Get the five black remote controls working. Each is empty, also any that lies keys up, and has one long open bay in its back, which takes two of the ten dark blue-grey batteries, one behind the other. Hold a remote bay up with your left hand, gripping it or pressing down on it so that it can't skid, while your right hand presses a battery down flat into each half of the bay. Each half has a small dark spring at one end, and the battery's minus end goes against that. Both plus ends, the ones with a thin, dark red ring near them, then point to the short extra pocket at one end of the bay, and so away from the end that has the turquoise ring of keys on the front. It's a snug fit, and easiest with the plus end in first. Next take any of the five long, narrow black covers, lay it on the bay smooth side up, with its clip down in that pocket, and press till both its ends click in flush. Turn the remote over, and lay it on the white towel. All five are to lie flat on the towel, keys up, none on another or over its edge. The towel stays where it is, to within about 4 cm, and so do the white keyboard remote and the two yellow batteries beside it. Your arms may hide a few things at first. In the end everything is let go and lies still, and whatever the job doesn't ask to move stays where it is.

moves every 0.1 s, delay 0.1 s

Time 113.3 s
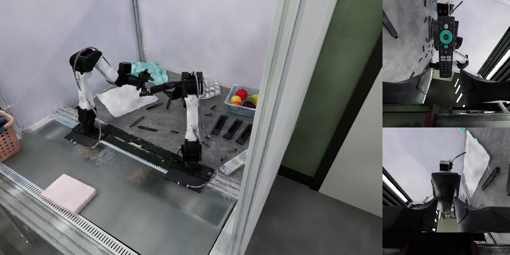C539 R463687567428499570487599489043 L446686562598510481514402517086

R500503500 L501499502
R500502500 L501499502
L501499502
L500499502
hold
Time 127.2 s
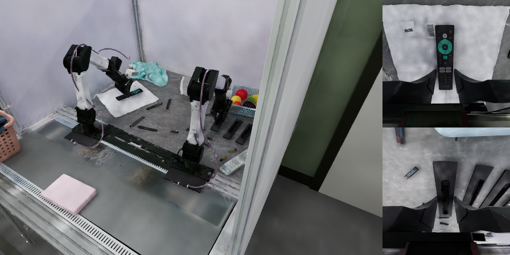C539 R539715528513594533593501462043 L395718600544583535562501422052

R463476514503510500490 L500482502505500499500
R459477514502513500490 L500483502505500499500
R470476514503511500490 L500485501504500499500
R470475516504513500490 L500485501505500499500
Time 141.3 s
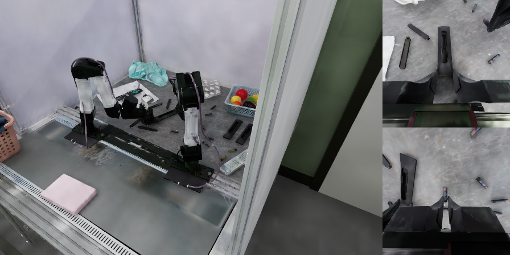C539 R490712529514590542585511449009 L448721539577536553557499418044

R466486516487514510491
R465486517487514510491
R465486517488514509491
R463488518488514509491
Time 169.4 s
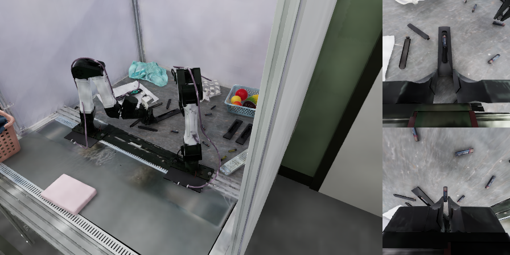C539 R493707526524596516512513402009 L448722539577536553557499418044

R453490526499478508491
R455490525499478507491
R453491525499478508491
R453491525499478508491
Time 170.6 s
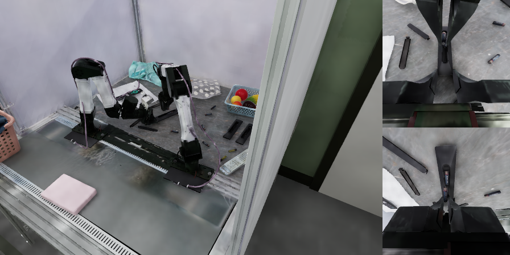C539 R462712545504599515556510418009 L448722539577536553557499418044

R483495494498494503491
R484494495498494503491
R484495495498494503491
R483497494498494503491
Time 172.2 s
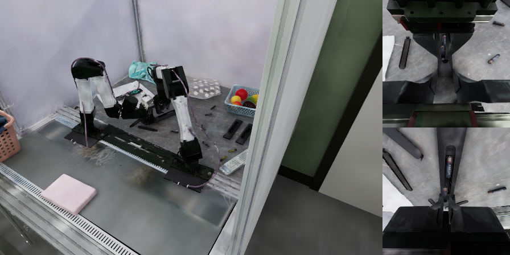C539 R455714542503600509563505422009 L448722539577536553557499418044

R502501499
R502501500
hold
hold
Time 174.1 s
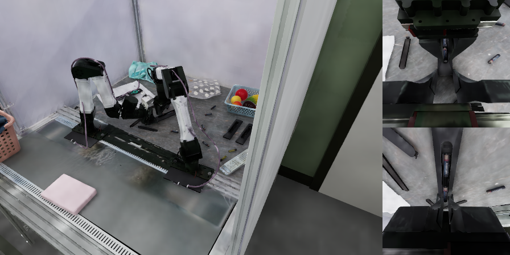C539 R455715540503600507563503422009 L448722539577536553557499418044

R500498501
R500498501
R500497501
R500497501
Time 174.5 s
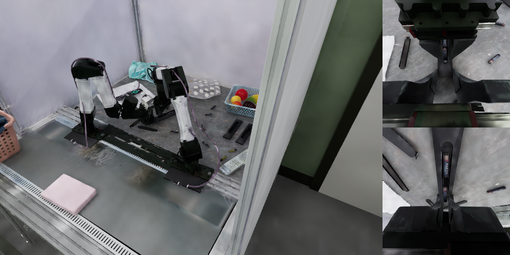C539 R455716540503600507563504422009 L448722539577536553557499418044

R500497501
R500497501
R500497501
R501500500
R501503500499501500491
R501505499
R501508498498500499491
R500510497497500499491
R501512497497500499491
R501512497497501499491
R501512497497501499491
R501512497497500499491
R501512497497500499491
R501512497497500499491
R501511497497500499491
R501510498497500499491
R501507498
R500502499
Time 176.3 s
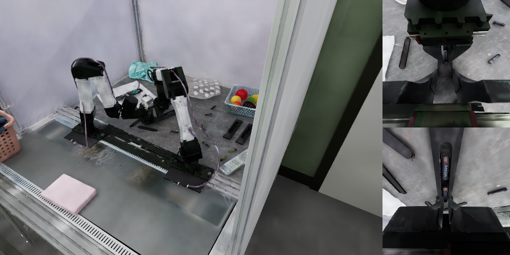C539 R455719540504600505563502422009 L448722539577536553557499418044

hold
R500498500
R500498500
R500498500
R499498500
R500498500
R500498500
R500498500
R499498499
R502498501500501500491
R505498503
R507498505501503500491
R508498507501503500491
R511498508501504501491
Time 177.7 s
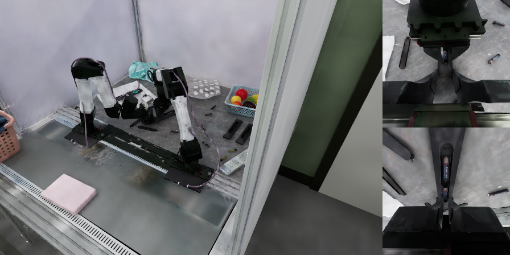C539 R455719540504600505563502422009 L448722539577536553557499418044

R512498510502504500491
R510499508502503500491
R507499506
R505499504
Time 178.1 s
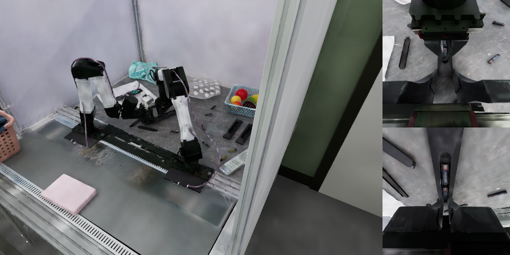C539 R457719541503600505561502421009 L448722539577536553557499418044

R505499504
R504499504
R504499504
R503499503
R503499503
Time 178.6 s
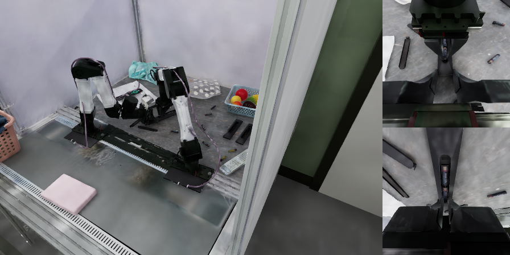C539 R458719542503600505560503420009 L448722539577536553557499418044

R503499503
R503499503
R502499503
R502499502
R502499502
R503499502
R503499501
R503499501
R502499501
R502499501
R502499501
R502499501
R502499501
R502499501
R502499501
R502499501500501500514
R502499501500501500511
R502499501500501500510
R494499498
R484498495499497504500
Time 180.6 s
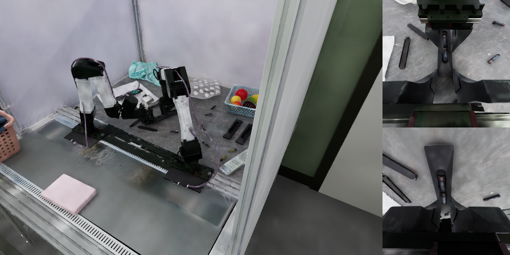C539 R463719544507600507558501418020 L448722539577536553557499418044

R482498494499497504500
R482485497502497505500
R485472501506498506500
R492473504506499505500
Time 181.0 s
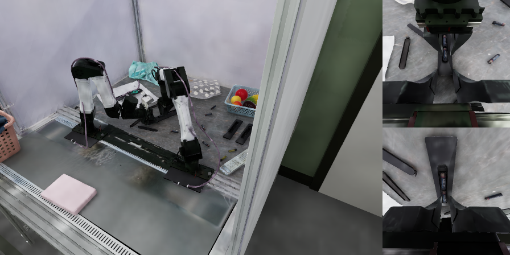C539 R460719543506600507559502420020 L448722539577536553557499418044

R496476505506500504500
R498485503504500503500
R498494502
R499497500500500502480
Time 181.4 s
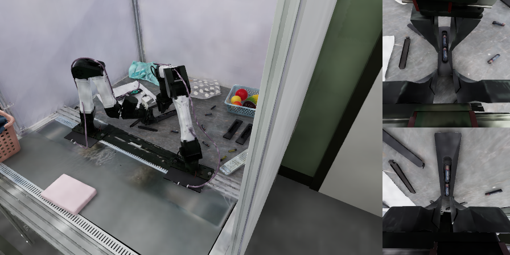C539 R459713544503599512560508420020 L448722539577536553557499418044

R499497500500501502480
R499497500500500501488
R500497500
R501497500
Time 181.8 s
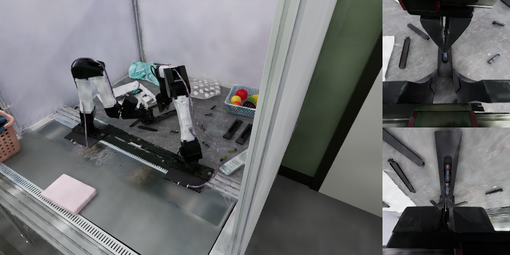C539 R459713543502599511560508420000 L448722539577536553557499418044

R501497501
R501500501500501500500
R501504501499501500500
R500505501
R501508501498501499500
R500511500497500499500
R501512500497501499500
R501513500497501499500
R501513500497501499500
R501513499496501499500
R501513499496501499500
R501513499497500499500
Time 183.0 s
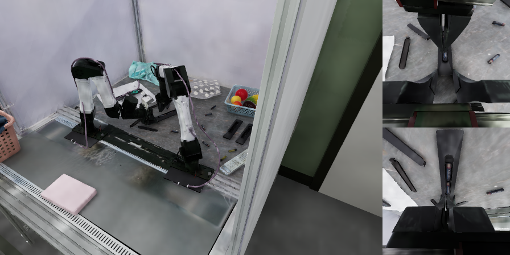C539 R458713544501599512559509420000 L448722539577536553557499418044

R502513498497500498500
R502508498
R501504499
hold
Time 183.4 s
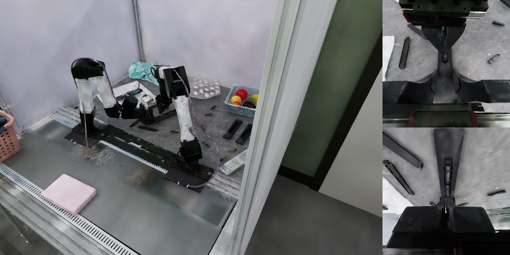C539 R458716544502600509559506420000 L448722539577536553557499418044

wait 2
R502504499499500499500
R502508498498500499500
R502512497497500499500
R503515496496500498500
R502514496496500498500
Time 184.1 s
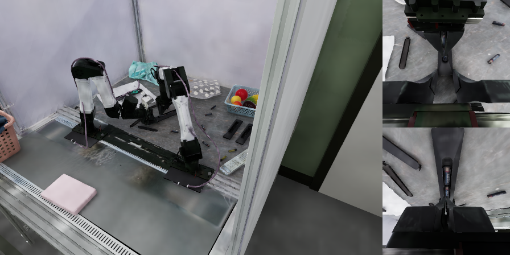C539 R458718543503600507559504420000 L448722539577536553557499418044

R502513497496500498500
R503512497497500498500
R503515496496500498500
R503518495496500498500
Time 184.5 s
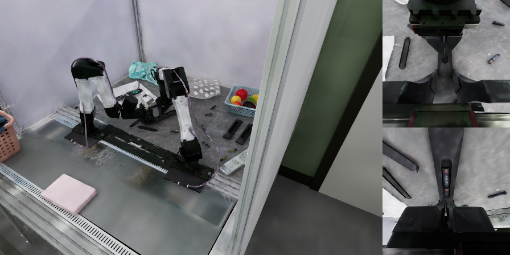C539 R458719543503600506559503420000 L448722539577536553557499418044

R503520495495500498500
R503519495495500498500
R504518495496500498500
R504515495497500498500
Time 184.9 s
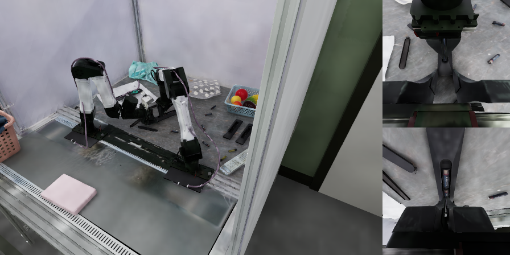C539 R458720543503600504559502419000 L448722539577536553557499418044

R504515495497500498500
R504515495496500498500
R504515494496500498500
R504514494496500498500
R504514495497500498500
R504514495497500498500
R504514495496500498500
R504514494496500498500
R504514494496500498500
R504514495496500498500
R504514495496500498500 L500500500500500500519
R504514495496500498500 L500500500500500500519
R503514495497500498500 L500500500500500500518
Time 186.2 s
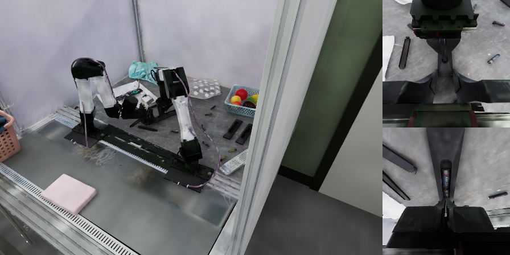C539 R458720543503600504559502419000 L447721539576536554558499418051

R503514495497500498500
R503514495497500498500 L502500497
R504514495496500498500 L502500497
R504514494496500498500 L502500498
R504514494496500498500 L502490497499502497500
R504514495497500498500 L502481496500502494500
R504514495497500498500 L502472496500502491500
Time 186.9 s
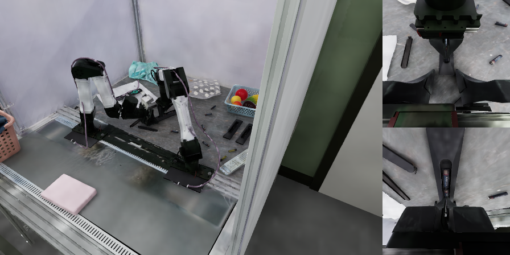C539 R458720543503600504559502419000 L447721540576536555559500419061

R504514494496500498500 L502463498501501487500
R504514494496500498500 L496457510500497487500
R504514494496500498500 L491453520499493487500
R504514494496500498500 L488453526498491489500
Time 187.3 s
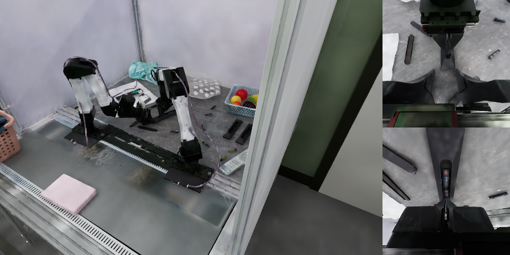C539 R458720543503600504559502419000 L443719539576538553558499418061

R504514494496500498500 L482460531497490492500
R504514494496500498500 L478470530496490495500
R504514495497500498500 L476474531496490497500
R504514495497500498500 L486476522498494496500
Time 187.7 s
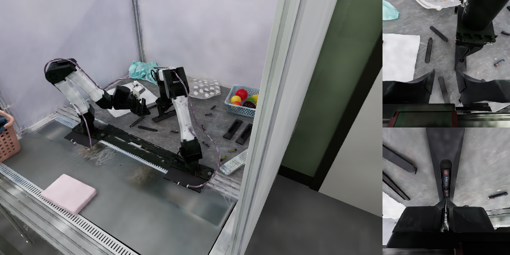C539 R458720543503600504559502419000 L435712547571539559565497424061

R503503497499500499500 L488473522498494495500
R502492498502500500500 L489469525499494494500
R501482500505500501500 L485463533499492493500
R501481501505500501500 L495459530502494491500
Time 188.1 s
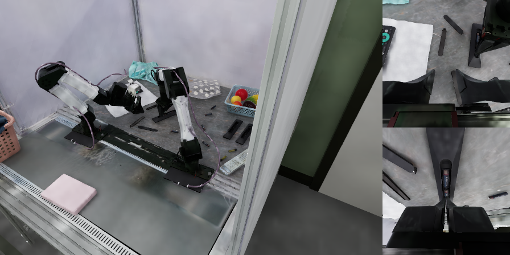C539 R458720543503600504559502419000 L423713554560549563573497432061

R491474497505497501500 L496458530503495492509
R480468496505493501500 L494460531504495493509
R472460493506491502500 L488459537504494494506
R473460494506491502500 L494457534506495492500
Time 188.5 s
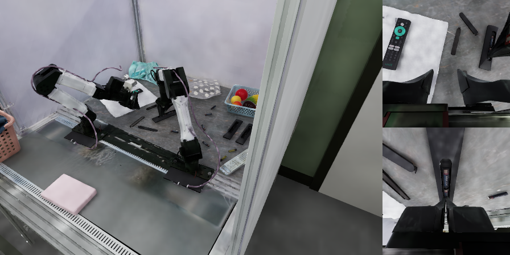C539 R457720542503600505560502420000 L414712561552555565580496440070

R466462492505489503500 L495457534507496493500
R464463489503488503500 L493458535507496494500
R458464487503486503500 L487457542507494494500
R465471487502487503500 L493458539509495494500
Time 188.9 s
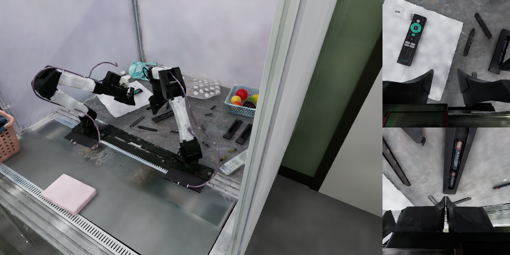C539 R450715540502600506566503425000 L408711566546560566584496445070

R465485483499486502538 L493461538509496495500
R465495481497486501538 L491464539508496496500
R461498483497485501531 L485463544508495497500
R465495485498487502500 L489461543510495496500
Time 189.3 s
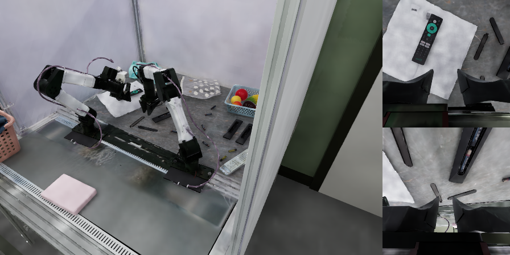C539 R438712537501600506575503434036 L398708574537564567589496455070

R468493485499488503500 L494462539511498497500
R474492487499490503500 L497463536511499497500
R477491490500491503500 L496464537511498497500
R477492492500491504500 L496464537512497496500
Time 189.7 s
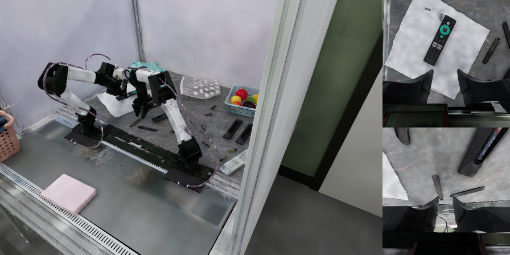C539 R430715533502600504581501441037 L392707579531568567592497460070

R479492491500492503500 L499464535513498496500
R482491492500493504500 L501464533513499496500
R484489493500493504500 L502464533513500496500
R485489494500494504500 L502464533514499496500
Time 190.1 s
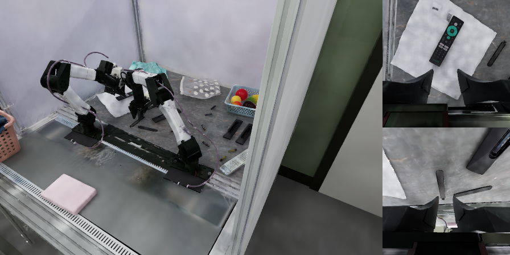C539 R426717531502600503583500445037 L389707581528570566593498463070

R484489495500493504500 L502464532514499496500
R483489494500493503500 L502464532514499497500
R486488493500494503500 L503464531514500496500
R489487494501495503500 L505464530515500496500
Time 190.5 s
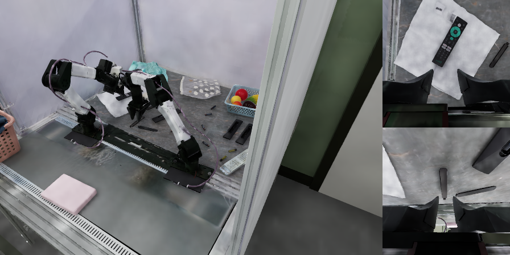C539 R423718531501600502585500448037 L387707583526571566594498465070

R492486494501496503500 L506465528515500496500
R493485496501497503500 L508466527515501496500
R494485496501497503500 L508466527515501496500
R494485496501497503500 L508466527515501496500
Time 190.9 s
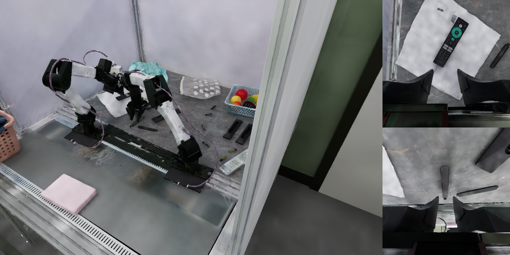C539 R423718530501600502586500448037 L386706584526571566594498465070

R494486497501497503500 L507468526514500496500
R494486498502497503500 L506473522512500496500
R495487500502498503500 L505481516510500497500
R497489501502499503500 L503488511507500498500
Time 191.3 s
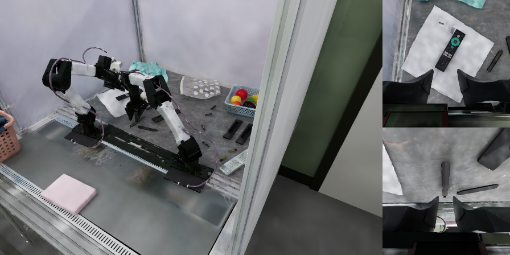C539 R421718529500600501587500451037 L388701588528565571593499464070

R499489502502500502500 L502493507505500498500
R499490503 L501496504
R500492503
R500496502
